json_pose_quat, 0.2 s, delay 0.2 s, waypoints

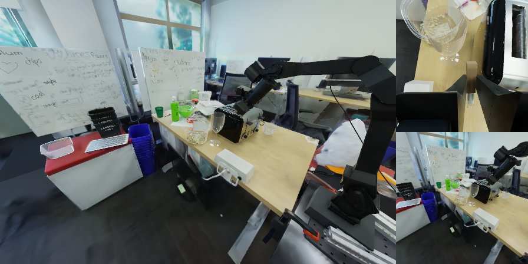R 472 -4 241, 53 -1 -85, 16 -98 11, 9. Camera 140 520 476, 67 -52 -53, -60 -80 2
{"arm": {"position": [0.472, -0.004, 0.241], "rotation": [0.029, 0.957, 0.092, 0.272], "gripper": 0.009}}

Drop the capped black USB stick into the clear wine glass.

{"arm": {"position": [0.554, 0.039, 0.256], "rotation": [-0.009, 0.923, 0.047, 0.381], "gripper": 0.003}}
